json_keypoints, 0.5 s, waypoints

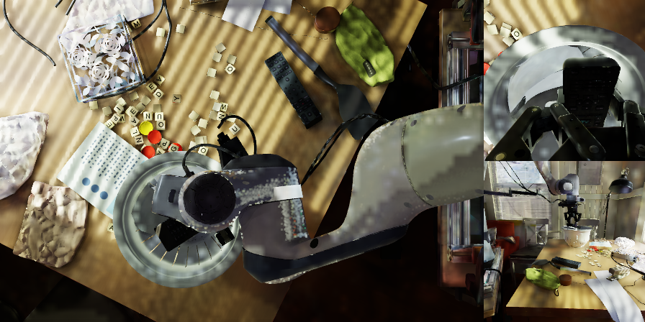R 599 139 184, 7 8 -99, -54 84 3, 55. Camera 533 94 1313, 0 -4 -100, -100 -1 0
{"arm": {"points": [590.8, 128.9, 303.3, 619.5, 107.3, 182.8, 578.7, 170.2, 185.1]}}

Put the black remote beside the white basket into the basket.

{"arm": {"points": [616.4, 146.4, 229.3, 621.3, 129.3, 109.3, 611.7, 163.0, 109.2]}}
